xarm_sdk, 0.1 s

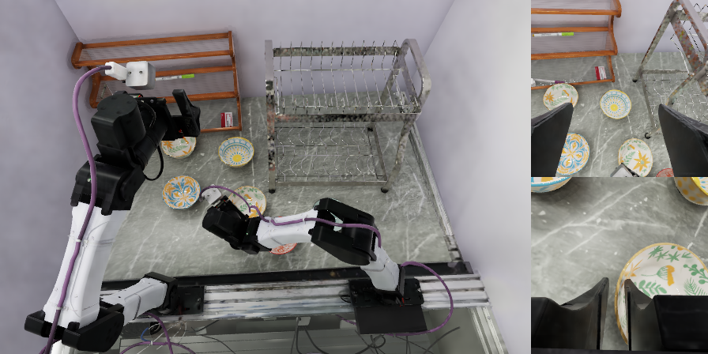R 259 135 51, 80 33 -51, 53 -79 32, 19. L 319 209 449, 96 -21 -19, -18 -97 17, 90. Camera -162 33 973, 50 -2 -86, -4 -100 -1
right.set_servo_cartesian([259.4, 135.4, 51.2, 148.2, -53.2, 60.1])
right.set_gripper_position(174)
left.set_servo_cartesian([318.9, 208.6, 448.5, 138.4, -75.0, 30.3])
left.set_gripper_position(846)

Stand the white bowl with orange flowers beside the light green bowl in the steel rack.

right.set_servo_cartesian([260.4, 130.3, 41.0, 149.0, -51.7, 59.4])
right.set_gripper_position(98)
left.set_servo_cartesian([318.9, 208.6, 448.6, 138.4, -75.0, 30.3])
